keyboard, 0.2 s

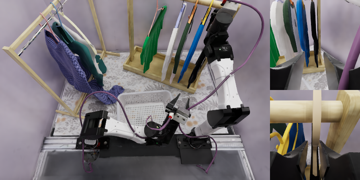R 387 439 643, 47 -7 88, 88 -2 -47, 24. L 195 566 298, 48 -38 79, 86 4 -51, 40. Camera 943, -2 86 52, 100 2 0

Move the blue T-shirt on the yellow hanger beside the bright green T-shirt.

R> a12 r3 s22 L> d1 f1 w8
